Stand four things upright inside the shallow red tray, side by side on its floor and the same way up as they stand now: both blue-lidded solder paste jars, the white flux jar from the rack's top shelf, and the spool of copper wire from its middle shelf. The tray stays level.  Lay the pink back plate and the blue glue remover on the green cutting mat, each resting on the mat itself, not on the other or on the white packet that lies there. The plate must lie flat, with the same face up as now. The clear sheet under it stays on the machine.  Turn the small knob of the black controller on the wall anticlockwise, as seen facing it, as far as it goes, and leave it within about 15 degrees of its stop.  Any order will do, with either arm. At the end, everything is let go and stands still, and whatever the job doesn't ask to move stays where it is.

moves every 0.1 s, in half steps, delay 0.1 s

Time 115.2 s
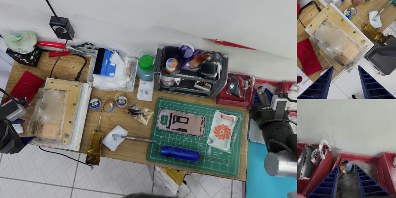C574 R603733325496534594600500504038e600676199 L419700286534591525560500420057e386590222

R499488496
R498478492
R498472490
R497472488
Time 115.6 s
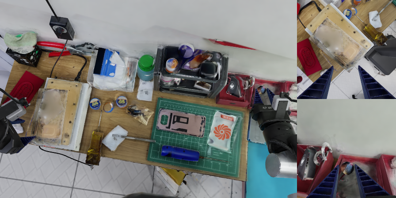C574 R603730324496535594600499504038e600677197 L419700286534591525560500420057e386590222

R498476490
R494482485498500500507
R493484479496498501507
R491482478498498500505
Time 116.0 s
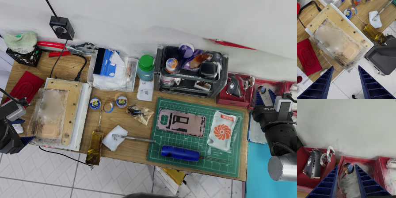C574 R602725322496535593600499505041e598677193 L419700286534591525560500420057e386590222

R493482479
R491482478498498500500
R491482478
R493482479496498501500
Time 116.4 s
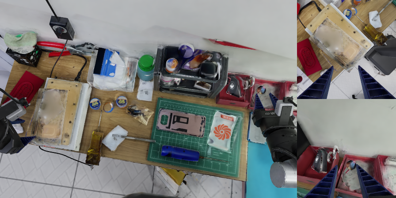C574 R600721317494537593600499506044e598677188 L419700286534591525560500420057e386590222

R494490485
R493488487498500500506
R486486485498498500506
R482482484498498500500
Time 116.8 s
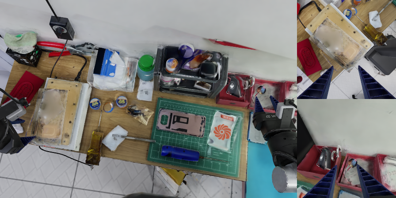C574 R598719314493539592600500507048e597676185 L419700286534591525560500420057e386590222

R483482481496498499500
R483482481
R484482483498498500500
R486486485496496501500
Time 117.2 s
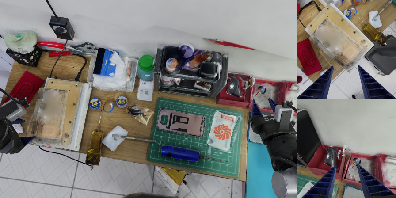C574 R594715310492541591600500509049e596676181 L419700286534591525560500420057e386590222

R483486490
R478486493498498499500
R472486494496496499500
R474484496
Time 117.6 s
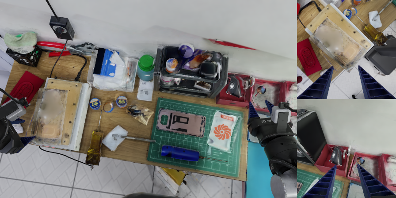C574 R591713309490543590599499511049e596676180 L419700286534591525560500420057e386590222

R477484497498498499500
R474484496496496501500
R475482498
R475484500498498499500
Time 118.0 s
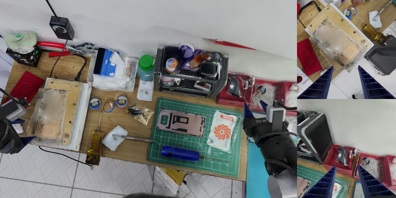C574 R586710308488545588599499514049e595676181 L419700286534591525560500420057e386590222

R473488500496496499500
R469486501
R471486500498496500500
R469488501498496500500
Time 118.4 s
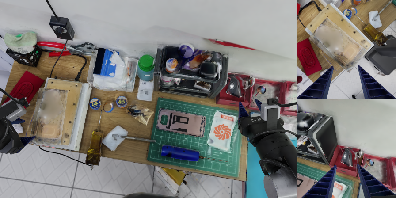C574 R580707308486548587599499516049e594678183 L419700286534591525560500420057e386590222

R474488502496496499500
R472486502
R476486503
R473490500498496500500
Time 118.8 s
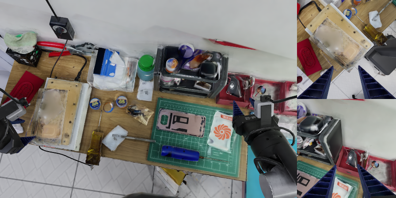C574 R575705308485549586598499518049e594679185 L419700286534591525560500420057e386590222

R473490500496496499500
R471486500
R471486500498496500500
R471488500496496501500
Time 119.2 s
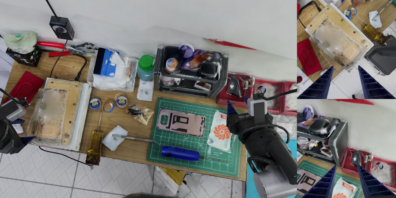C574 R569703308483552584598499520049e593680189 L419700286534591525560500420057e386590222

R472486502496496499500
R470486503
R476488502498496500500
R475490500
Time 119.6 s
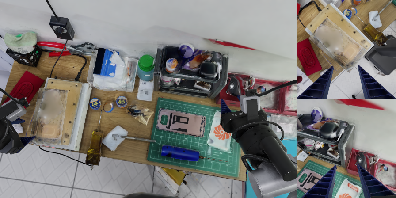C574 R564700309481554582597499523049e593681193 L419700286534591525560500420057e386590222

R473488500496496499500
R469488501
R472486502498496499500
R471488500
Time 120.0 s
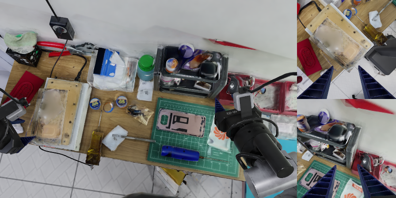C574 R560699309480556581597499524049e593681197 L419700286534591525560500420057e386590222

R471486500498496500500
R469486501496496501500
R476488502
R476488502498496499500
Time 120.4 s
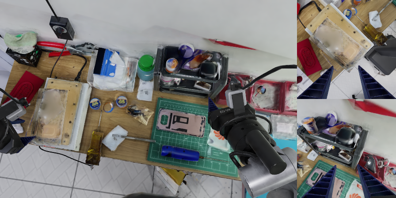C574 R554696309479558579596499527049e592682204 L419700286534591525560500420057e386590222

R474490502
R470486503498496500500
R470488503496496501500
R470488503
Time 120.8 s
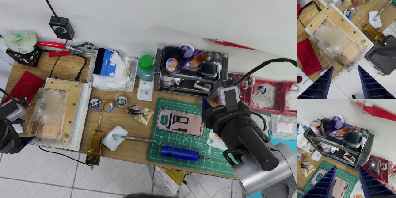C574 R549694309478559577596499529049e591682209 L419700286534591525560500420057e386590222

R470488503496496499500
R471488500496496499500
R478490503
R479492505498498500500
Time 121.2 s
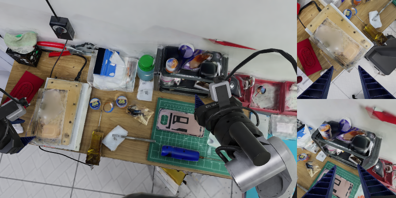C574 R544692310476561575595499531049e589682216 L419700286534591525560500420057e386590222

R478492509496496499500
R474490512
R472492513498498500500
R472492511498496500500
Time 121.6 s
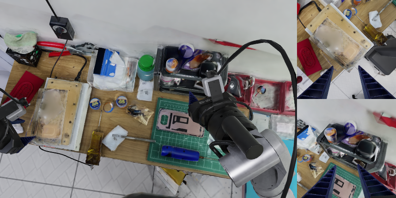C574 R539690312475563574595499533049e587681222 L419700286534591525560500420057e386590222

R474492510496496499500e500484537
R476492510e502482536
R485494508
R487498507498498499500
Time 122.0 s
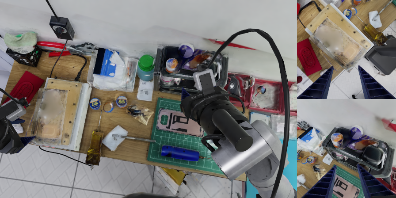C574 R534688314474564572594500534049e586679229 L419700286534591525560500420057e386590222

R486498511
R484498512
R486498509498498500500e507482521
R488498509e513480522
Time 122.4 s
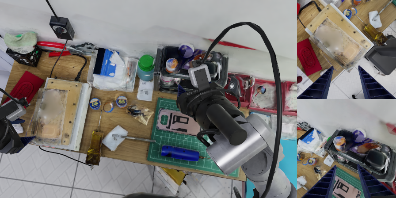C574 R531687316473565571594500535049e585678233 L419700286534591525560500420057e386590222

R490496511
R489498507498498499500
R491498506
R491500506
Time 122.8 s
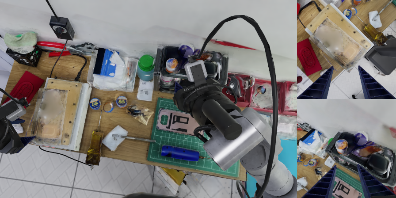C574 R530687318473566570593499536049e586675236 L419700286534591525560500420057e386590222

R491500504e509486512
R493500504e513484511
R495500505
R493500504498498500500
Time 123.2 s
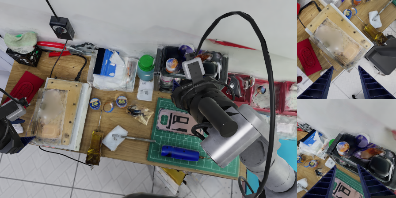C574 R528686319473566570593499536049e587673238 L419700286534591525560500420057e386590222

R493498504
R493498504
R493498504
R493500504e509484512
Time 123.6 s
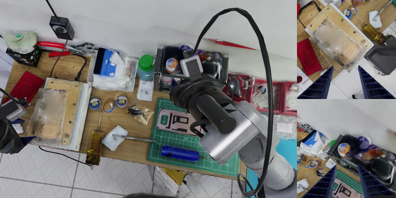C574 R527686320472566570593500537049e587671240 L419700286534591525560500420057e386590222

R495500505498498499500e511482512
R495500505
R495498503
R494500501
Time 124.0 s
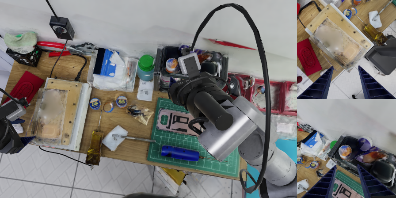C574 R526686322472567569593500538049e587669242 L419700286534591525560500420057e386590222

hold
Re506494501
Re506494501
hold
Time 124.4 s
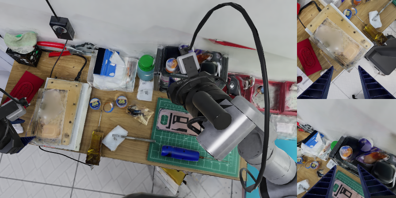C574 R525686322472567569593500538049e587669243 L419700286534591525560500420057e386590222

hold
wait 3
R496506509
R492512520
R489514525
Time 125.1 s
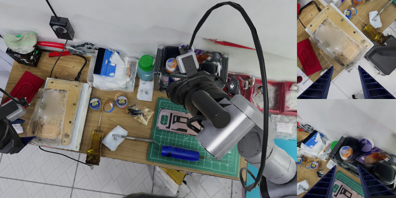C574 R525687324472567569593500538049e587669243 L419700286534591525560500420057e386590222

R489512523
R493508516
R493508516
R491510523
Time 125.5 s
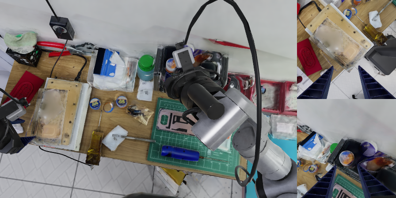C574 R523689327472567569593500538049e585669244 L419700286534591525560500420057e386590222

R491508516
R493504516
R492504520
R495502513
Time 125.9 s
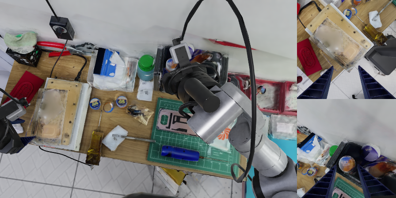C574 R521691331472567569593500538049e583669246 L419700286534591525560500420057e386590222

R499502504
R499500502500500500494
R499498502500500500494
R498498500502500500488
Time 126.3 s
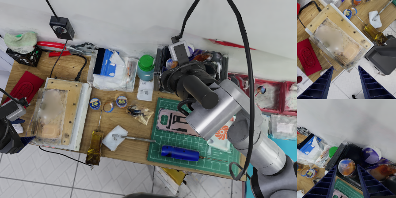C574 R521691332472567568593500537045e582668246 L419700286534591525560500420057e386590222

R500500500500500500488
R500500498500500500488
R500500500500500500488
R500498500500500500488
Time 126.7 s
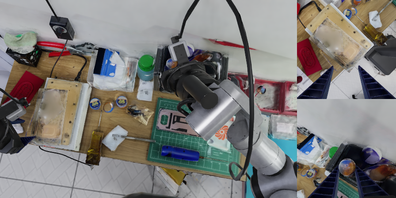C574 R521691332472567569593500538034e582668246 L419700286534591525560500420057e386590222

R500500500500500500494
R500500500500500500494
R500488498500500500494
R499476494500500500504
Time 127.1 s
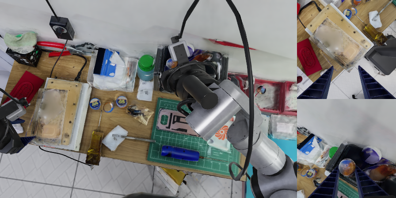C574 R521691331473568568593500538034e582668247 L419700286534591525560500420057e386590222

R499474496
R501484487
R505492476
R505496470
